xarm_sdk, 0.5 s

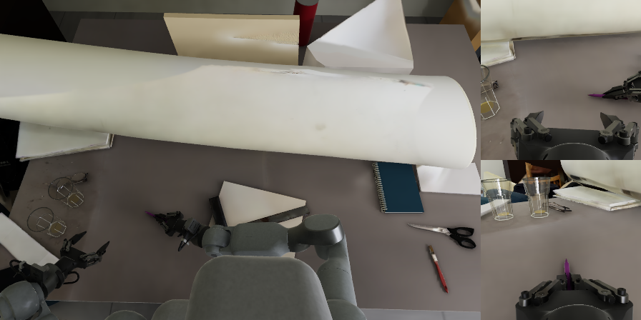R 414 315 7, 38 83 -42, 91 -41 0, 8. L 298 463 132, 76 -27 -59, -35 -94 -1, 89. Camera 40 -20 1209, 46 1 -89, 3 -100 0
right.set_servo_cartesian([413.7, 315.4, 7.0, 180.0, -65.4, 65.7])
right.set_gripper_position(73)
left.set_servo_cartesian([297.6, 463.4, 132.1, -179.2, -54.0, -20.9])
left.set_gripper_position(850)

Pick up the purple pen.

right.set_servo_cartesian([412.4, 311.2, 18.9, 179.9, -65.5, 65.6])
right.set_gripper_position(0)
left.set_servo_cartesian([301.1, 452.5, 135.7, -177.9, -50.9, -27.5])
